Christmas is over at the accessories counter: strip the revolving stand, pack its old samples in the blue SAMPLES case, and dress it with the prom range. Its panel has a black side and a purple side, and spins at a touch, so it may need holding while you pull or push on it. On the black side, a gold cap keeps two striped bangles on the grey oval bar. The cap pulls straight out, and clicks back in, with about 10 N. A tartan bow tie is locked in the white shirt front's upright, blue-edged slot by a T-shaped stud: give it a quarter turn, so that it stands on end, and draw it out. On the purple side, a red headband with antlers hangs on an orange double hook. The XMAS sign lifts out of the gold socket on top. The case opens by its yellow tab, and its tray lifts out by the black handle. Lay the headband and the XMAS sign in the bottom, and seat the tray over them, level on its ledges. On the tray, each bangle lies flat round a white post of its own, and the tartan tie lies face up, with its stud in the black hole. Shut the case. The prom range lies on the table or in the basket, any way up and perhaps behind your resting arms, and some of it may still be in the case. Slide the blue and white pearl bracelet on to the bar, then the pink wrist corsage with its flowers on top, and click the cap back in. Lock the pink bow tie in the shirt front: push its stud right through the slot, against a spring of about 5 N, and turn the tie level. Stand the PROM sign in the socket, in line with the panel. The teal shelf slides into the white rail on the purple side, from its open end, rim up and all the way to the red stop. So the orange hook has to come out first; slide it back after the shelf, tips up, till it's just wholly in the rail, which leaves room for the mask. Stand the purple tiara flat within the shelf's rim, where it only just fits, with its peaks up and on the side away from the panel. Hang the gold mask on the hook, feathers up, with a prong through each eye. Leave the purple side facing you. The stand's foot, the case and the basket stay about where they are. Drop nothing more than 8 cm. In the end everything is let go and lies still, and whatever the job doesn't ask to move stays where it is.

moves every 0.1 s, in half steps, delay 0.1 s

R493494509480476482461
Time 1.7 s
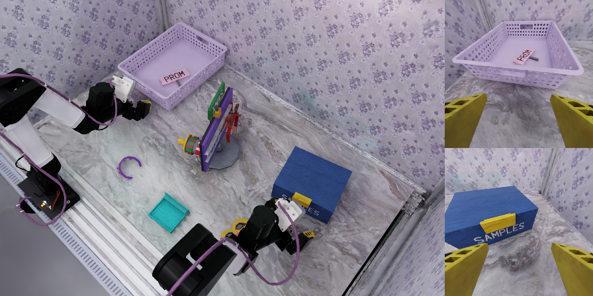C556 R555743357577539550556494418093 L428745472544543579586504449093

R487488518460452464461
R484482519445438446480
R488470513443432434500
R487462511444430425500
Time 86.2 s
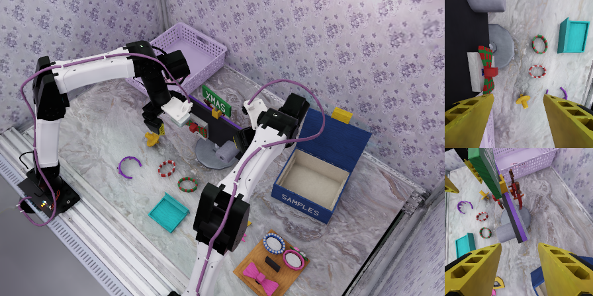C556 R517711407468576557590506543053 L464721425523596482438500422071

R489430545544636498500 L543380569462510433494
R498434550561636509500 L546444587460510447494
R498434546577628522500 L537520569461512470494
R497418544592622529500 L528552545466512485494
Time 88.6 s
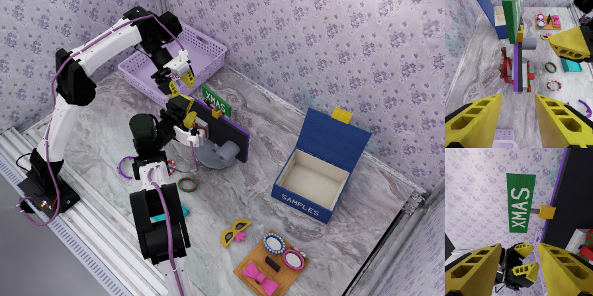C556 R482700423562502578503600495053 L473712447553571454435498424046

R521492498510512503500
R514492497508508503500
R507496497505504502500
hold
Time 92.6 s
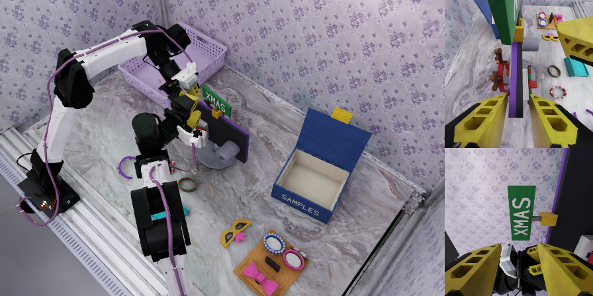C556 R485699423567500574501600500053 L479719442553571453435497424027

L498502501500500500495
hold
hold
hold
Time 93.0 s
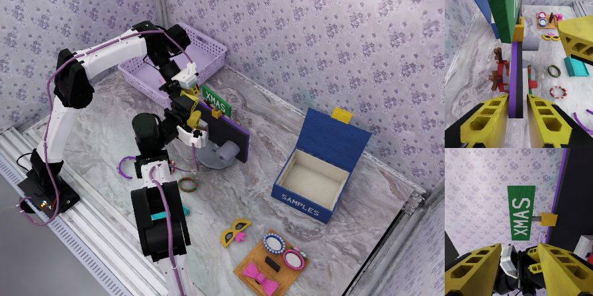C556 R485699423567500574501600500053 L479720442553571453435497424023

hold
R505510496494506500500
R510520492489510500500
R513510517493514505500
R515494539500520506500
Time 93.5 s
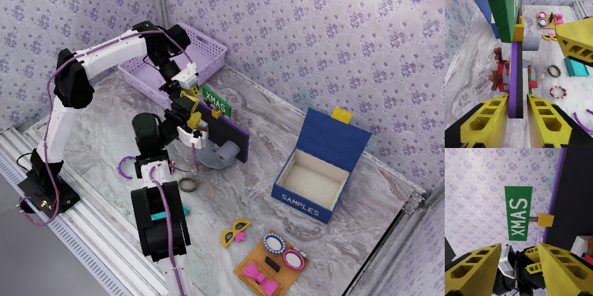C556 R485701422568502573501600496053 L479720442553571453435497424023

R522484545505518507500
R530480534506514504500
R534482515505510502500
R530480512505510502500
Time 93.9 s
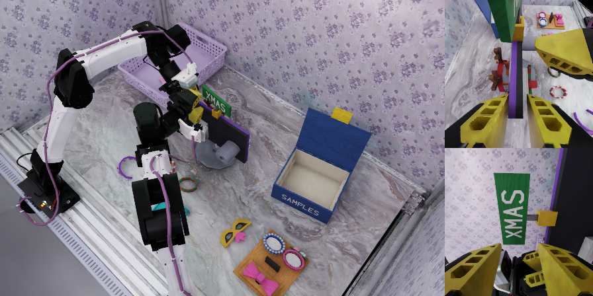C556 R487702429572504570499600496053 L479720442553571453435497424023

R519480510505506502500
R507480508505504502500
R504482505507504502500
R504482505507504502500
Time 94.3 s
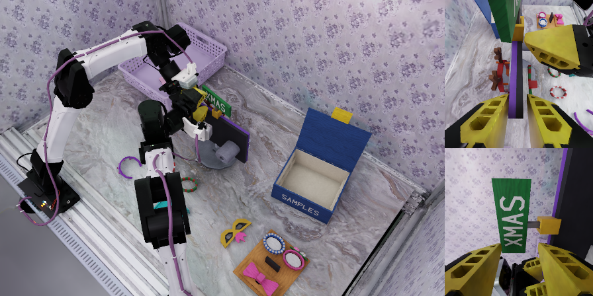C556 R490702430573504568499600495053 L479720442553571453435497424023

R504480505507504502500
R504478505507504502500
R505480502507504502500
R504488499
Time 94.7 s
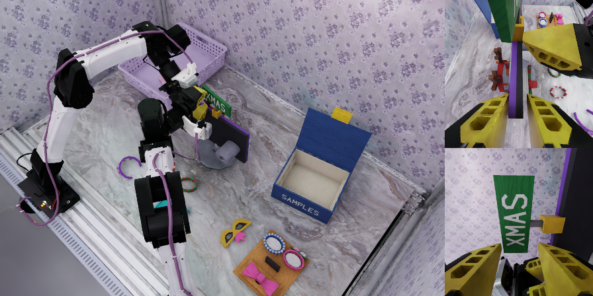C556 R490700430573503568498600497053 L479720442553571453435497424023

R506496498
R504498499
hold
hold
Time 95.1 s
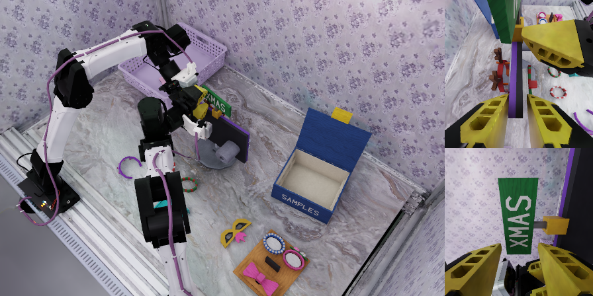C556 R490699430574503567498600498053 L479720442553571453435497424023

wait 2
R502498506
R505498509
R511498511
R512500510501498497500
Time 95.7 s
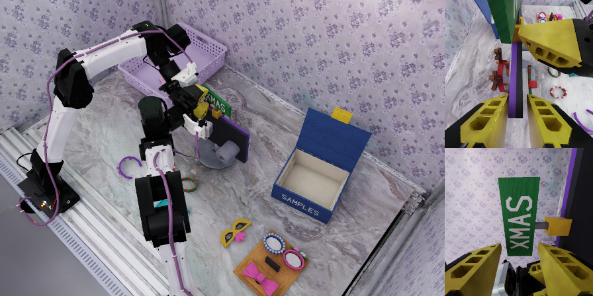C556 R491699431575503566498600498053 L479720442553571453435497424023

R511500511
R508500514
R501498513
R497496510
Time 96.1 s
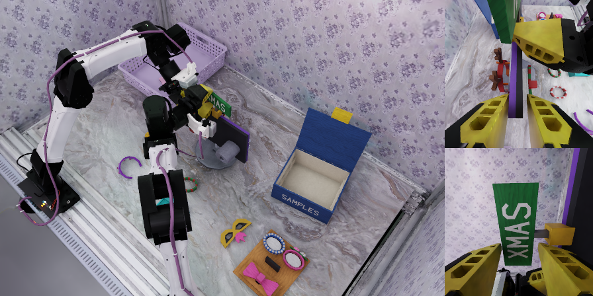C556 R494700432576502565498600499053 L479720442553571453435497424023

R494494507
R492494507
R492496507499494498500
R492496507
R494496507
R493498505
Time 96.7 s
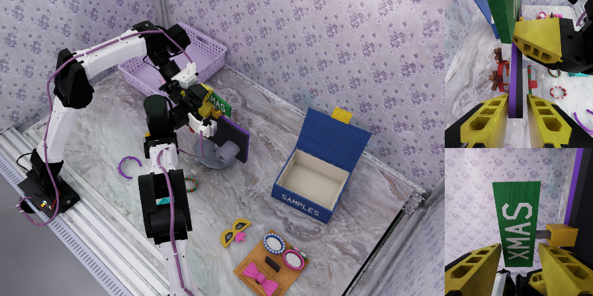C556 R494700432576502565498600499053 L479720442553571453435497424023

R495498504
hold
hold
hold
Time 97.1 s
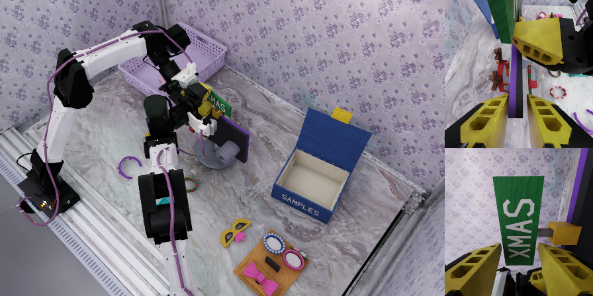C556 R494699433575502566499600499053 L479720442553571453435497424023

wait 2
R500500500500500500495
R499500498500500500495
R499500498500500500490
R500500500500500500490
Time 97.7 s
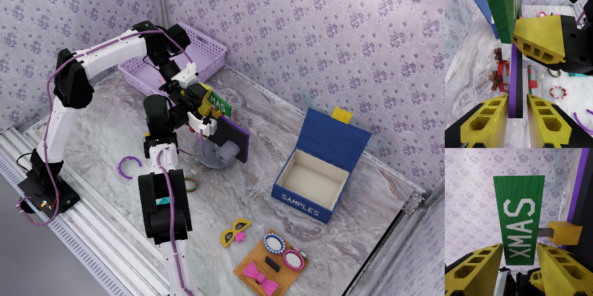C556 R494699433575502566499600499046 L479720442553571453435497424023

R500500500500500500490
R500500500500500500490
R500500500500500500495
R500500500500500500495
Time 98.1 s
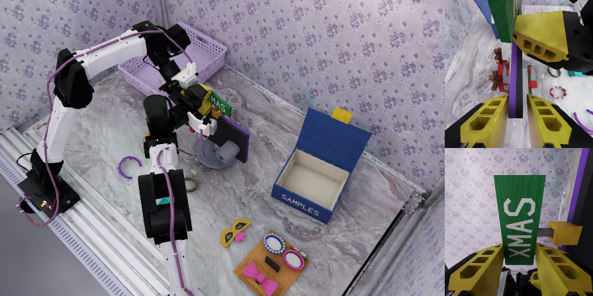C556 R494699433575502566499600499042 L479720442553571453435497424023

R499500498500500500495
R500500500500500500505
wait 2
R496502501500492500500
R491502504498484501500
R491502504496480500500
R490502502496476501500
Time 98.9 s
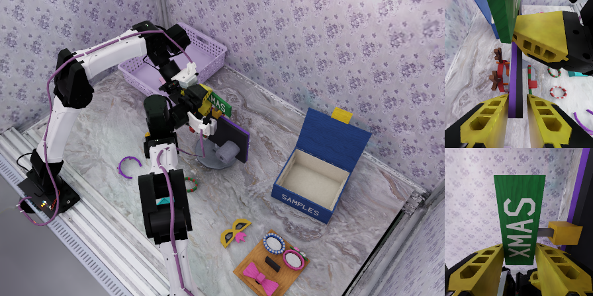C556 R494699433574502567499600498042 L479720442553571453435497424023

R493502498496476501500
R496502495496478501500
R496502495496482501500
R497502497497488503500
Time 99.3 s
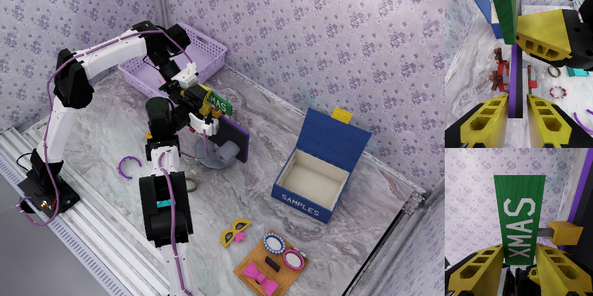C556 R493699433570502572499600497042 L479720442553571453435497424023

R499502496499490503500
R499502496499490503500
R499502496499492503500
R499502496498494501500
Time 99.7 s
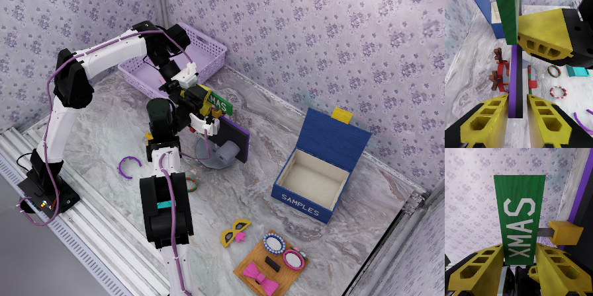C556 R493699433567503574500600497042 L479720442553571453435497424023

hold
hold
hold
hold
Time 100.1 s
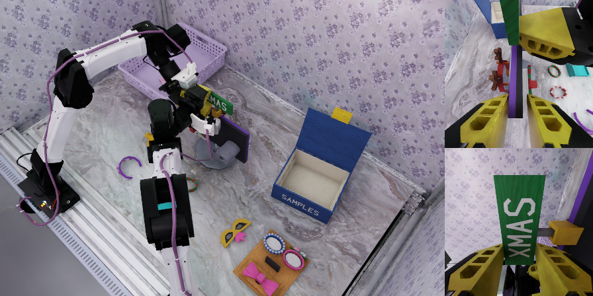C556 R493699433566503575499600497042 L479720442553571453435497424023

hold
R501498497
R501492497496502500500
R501486497
R501482497
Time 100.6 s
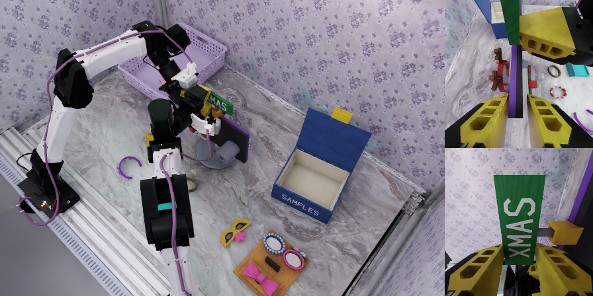C556 R493699433565504576499600496042 L479720442553571453435497424023

R501480497
R501474497
R503466497
R503466497
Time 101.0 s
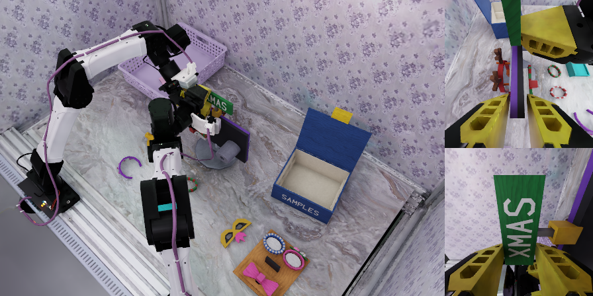C556 R493699433564505576499600494042 L479720442553571453435497424023

R503460497
R502454495504504499500
R502452495506504500500
R502446495508506499500
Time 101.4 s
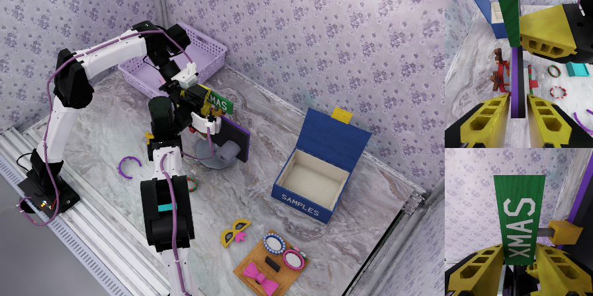C556 R493700433563508577499600491042 L479720442553571453435497424023

R502440495511506500500
R502438495511506500500
R504438494513508499500
R502438493515506499500
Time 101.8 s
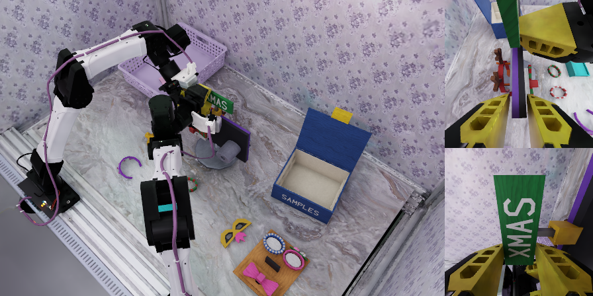C556 R493700433563509577498599490042 L479720442553571453435497424023

R503438492515506499500
R503438492515508499500
R503438492515506499500
R503438492515508501500
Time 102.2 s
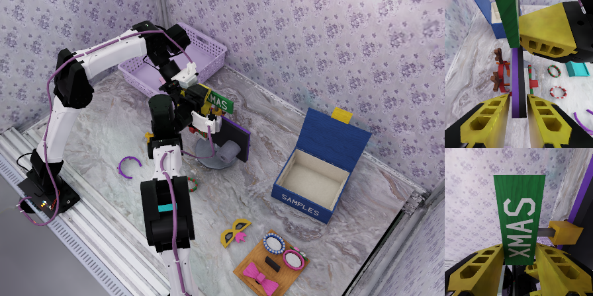C556 R493700433563510577499599489042 L479720442553571453435497424023

R500500500500500500500
hold
hold
hold
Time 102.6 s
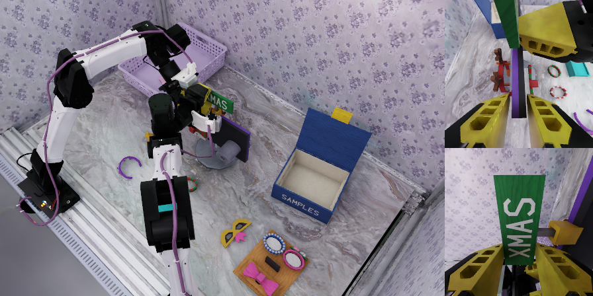C556 R493700433563510577498599488042 L479720442553571453435497424023

R499492498509500501500
R500484496518500502500
R499490492517500500500
R498498490517500500500
R497502493513500499500
R498522494
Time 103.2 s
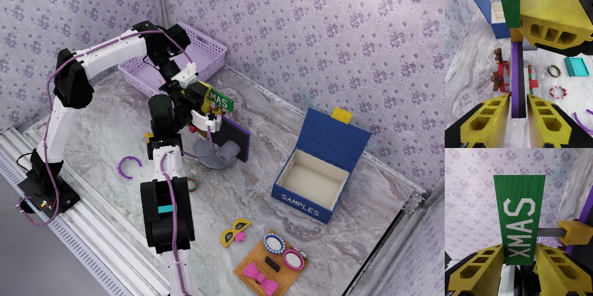C556 R493694432564502577498600499042 L479720442553571453435497424023

R497542499493500498500
R496550500489500498500
R496552500489500498500
R496552500489498498500
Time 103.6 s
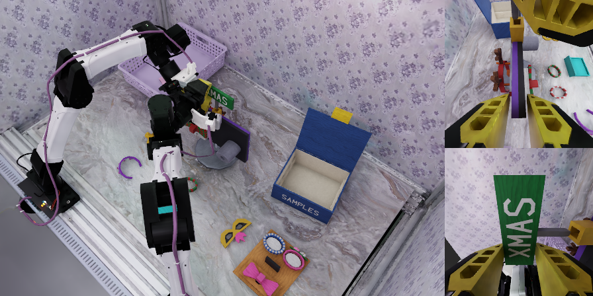C556 R493693432564501577497600501042 L479720442553571453435497424023

R496546501489498498500
R495534504491498499500
R498532505491500499500
R498532505491500499500
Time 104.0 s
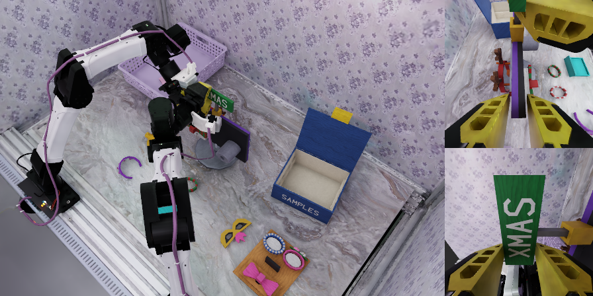C556 R493695432564501577497600501042 L479720442553571453435497424023

R498530505491500499500
R497530503491500499500
R497530503491500499500
R497528503491500499500
R498528505491500499500
R498528505491500499500
R497526503491500499500
hold
R499492498
R499492498
